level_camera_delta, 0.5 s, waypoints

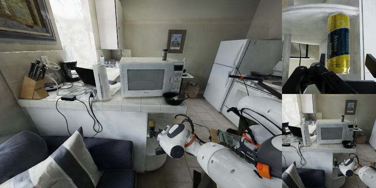R 124 606 626, -18 44 88, -98 0 -20, 70. Camera 403, 1 41 91, 100 -1 0

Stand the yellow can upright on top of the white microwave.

R496528542500500500501
